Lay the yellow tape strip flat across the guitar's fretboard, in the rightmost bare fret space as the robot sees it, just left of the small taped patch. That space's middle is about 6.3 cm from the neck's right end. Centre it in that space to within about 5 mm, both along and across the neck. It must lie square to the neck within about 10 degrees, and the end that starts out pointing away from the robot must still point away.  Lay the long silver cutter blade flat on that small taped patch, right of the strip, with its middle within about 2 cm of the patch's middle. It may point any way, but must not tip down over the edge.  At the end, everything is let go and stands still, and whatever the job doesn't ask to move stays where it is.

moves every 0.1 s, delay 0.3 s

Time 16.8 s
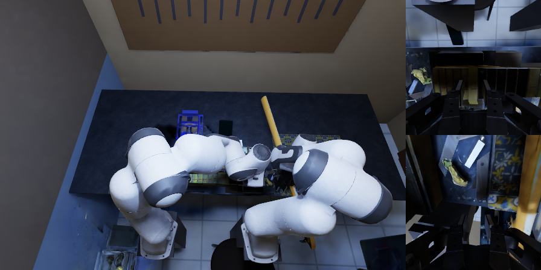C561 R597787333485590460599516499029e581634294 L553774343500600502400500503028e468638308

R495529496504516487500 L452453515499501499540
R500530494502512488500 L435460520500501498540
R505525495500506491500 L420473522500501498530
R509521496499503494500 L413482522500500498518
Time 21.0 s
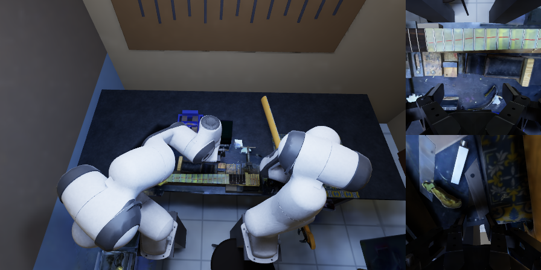C561 R594800333493595468597500477029e576636311 L505753362500600502400500504085e438633282

R486501501 L500498501
R486500501 L500498501
R488500500
R490500499
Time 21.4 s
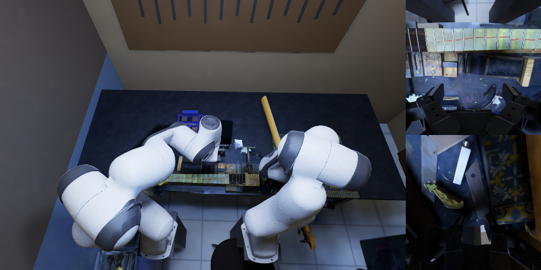C561 R593800334492595468597500477029e576636311 L505753362500600502400500504085e439633282

R492500498
R493500498
R493500498
R493500498
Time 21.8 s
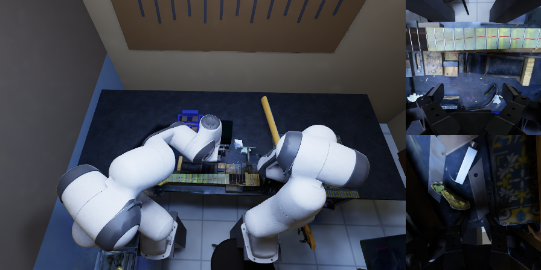C561 R591800334493595468597500478029e575636311 L505753363500600502400500504085e439633282

R493500498
R493500498
R493500498
R493500498
R493500498
R494500498
R494500498
R494500498
R498498499
R502496500
R504494500499499500500
R507492501497496500500
R509492502495492500500
R510492504494489500500
R508494504494488501500
R506496503493487500500
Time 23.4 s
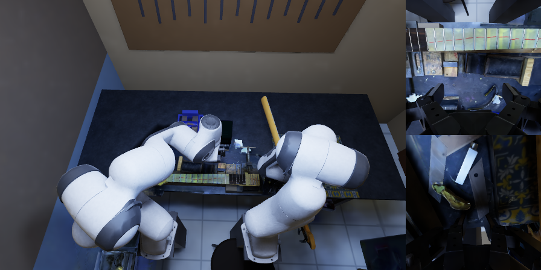C561 R591800335493594467598500479029e575636312 L505753363500600502400500504085e439633282

R504498501494490500500
R504499498495493499500
R504499497497496499500
R503499496498497500500
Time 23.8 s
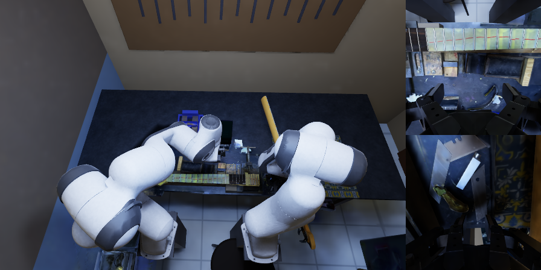C561 R593799337496593463599501489029e574637313 L505753363500600502400500504085e439633282

R502499496
R502499496
R502500496
R501501496
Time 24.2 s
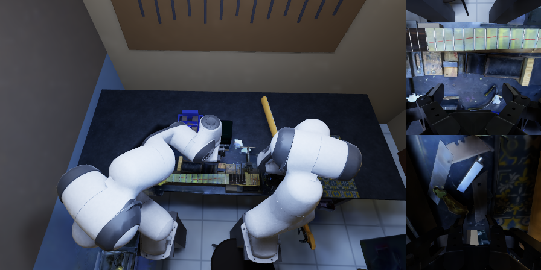C561 R594799337498592461600500494029e572637316 L505753363500600502400500504085e439633282

R501500497
R501500497
R501500497
R501500497
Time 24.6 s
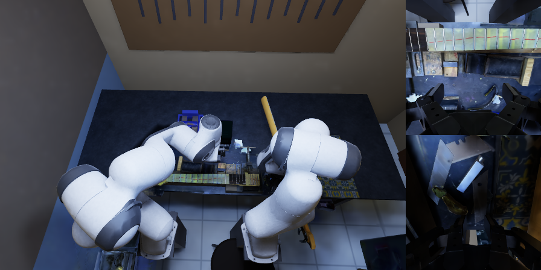C561 R594800337498592460600500495029e572638317 L505753363500600502400500504085e439633282

R501500497
R501500497
R501500497
R501500497
R501500497
R501500497
R501500497
R501500497
R501500497
R500498498
R499495499
R499493498
R500491498
R501491497
R503490496
R504492496
R504493496
R504494496
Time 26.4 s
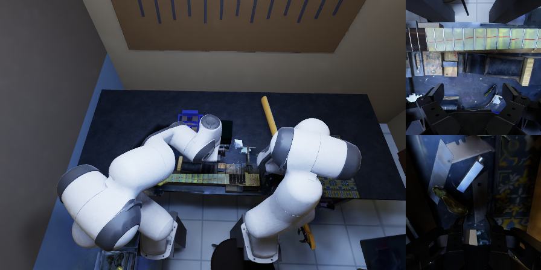C561 R594799337498592460600500495029e572638317 L505753363500600502400500503085e439633282

R504495496
R504496496
R504497496
R504498496
R504499496
R504500496
R504501496
R503501496
R503501496
R503500496
R503500496
R503500496
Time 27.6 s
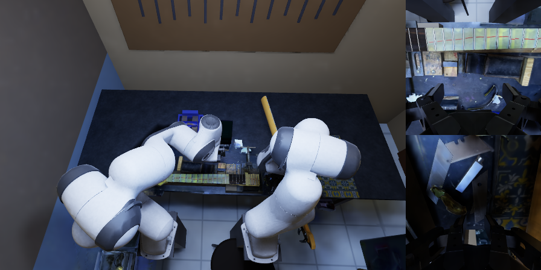C561 R594800337499591460600500496029e572638317 L505753363500600502400500504085e439633282

R503500496
R503500496
R503500496
R503500496
R503500496
R503500496
R503500496
R503500496
R501500496500503500500
R499500496500505500500
R497500496500508500500
R495500496500510500500
R494500496500510500500
R493500496500510500500
R493499497500510500500
R493499497500509500500
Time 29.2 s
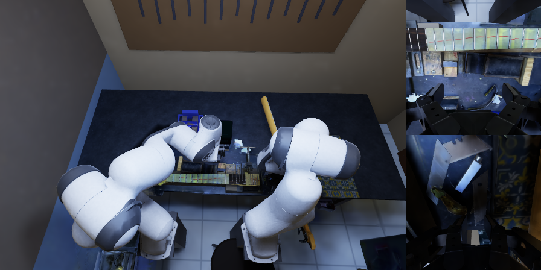C561 R594800337496591460600500491029e572638317 L505753363500600502400500504085e438633282

R494498497500507500500
R495497496500506500500
R496494496500505500500
R496490496500505500500
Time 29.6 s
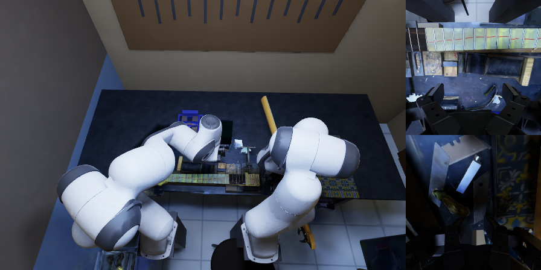C561 R592800337494591460599500485029e572638318 L505753363500600502400500504085e438633282

R496485496500504500500
R496480496500503500500
R497478496
R497476497501503502500
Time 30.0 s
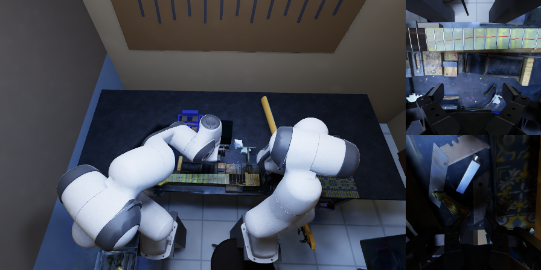C561 R592800337494591460599499483029e572638317 L505753363500600502400500504085e438633282

R499478497502503502500
R502481497502503502500
R503484496502503502500
R504486495502503502500
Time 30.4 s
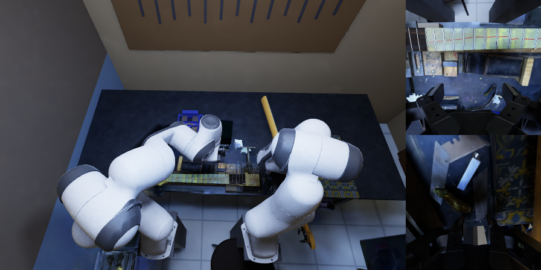C561 R592798337495591458599498483029e573637315 L505753363500600502400500504085e438633282

R503487495501502501500
R502488495
R501488496
R500488496
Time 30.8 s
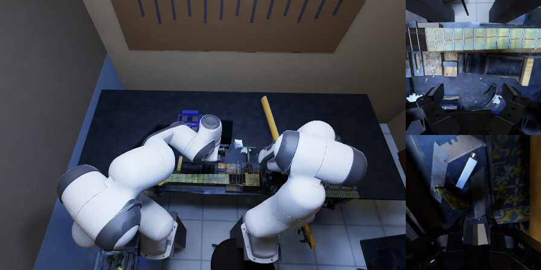C561 R593797337494591459598498482029e574636313 L505753363500600502400500504085e438633282

R500488496
R500488496
R500488499503502502500
R498489502504501502500
R496491504504501502500
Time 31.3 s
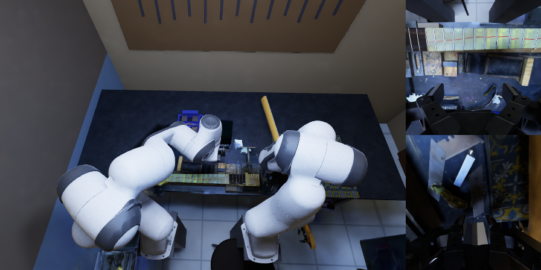C561 R593796336494590457598498482029e574636312 L505753363500600502400500504085e438633282

R494494505504500502500
R494496505503500501500
R497499504
R499500502
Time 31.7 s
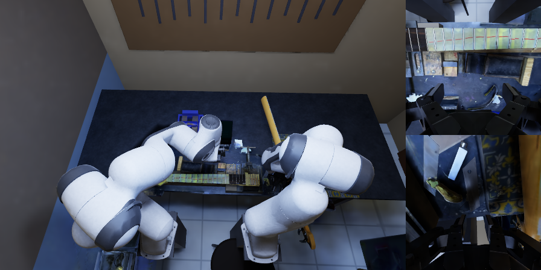C561 R594794335493591458598499480029e576635308 L505753363500600502400500504085e438633282

R501502501
R502502500
R502502500
R502502500
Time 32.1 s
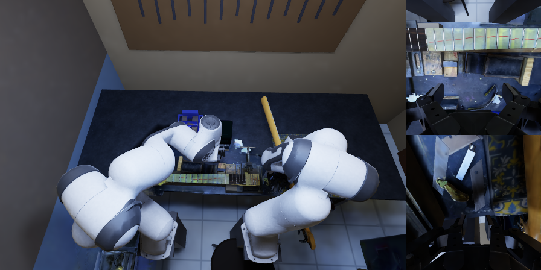C561 R593793336491592461598501480029e577635304 L505753363500600502400500504085e438633282

R502502500
R502502500
R502502500
R502502500
R502502500
R504503501499496499500
R506505501499493499500
R506508501499491499500
R506511502500491500500
R505513502500492500500
R504513502500494500500
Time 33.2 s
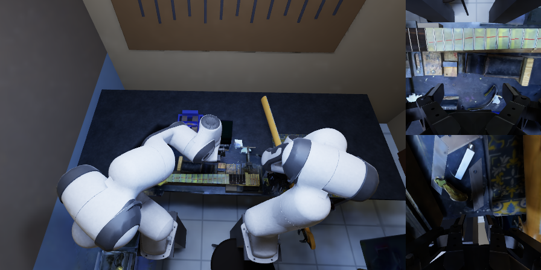C561 R593793335493591460598500482029e577635305 L505753363500600502400500504085e438633282

R502512502499496500500
R501511502
R499509503
R499507505
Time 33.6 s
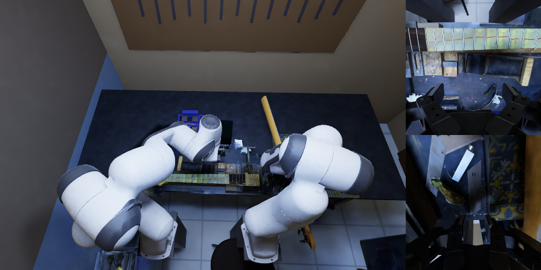C561 R595796335496591460599499488029e576635309 L505753363500600502400500504085e438633282

R498506506
R498505506
R498505506
R499505506
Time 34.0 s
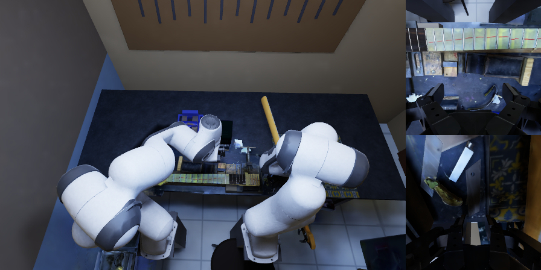C561 R595798334498591459599498490029e575636312 L505753363500600502400500504085e438633282

R499505506
R499506506
R499506506
R499506506
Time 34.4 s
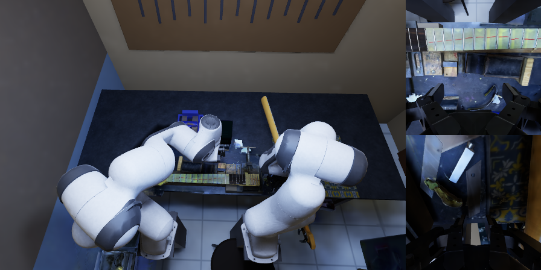C561 R595798334497591459599498490029e575637313 L505753363500600502400500504085e438633282

R499505506
R499504506
R499503506
R499503506
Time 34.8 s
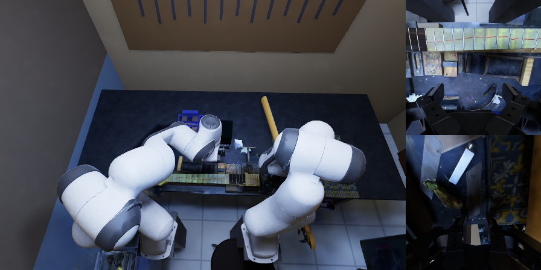C561 R595799334497591459599498490029e574637315 L505753363500600502400500504085e438633282

R499503505
R500503503
R500502501
hold
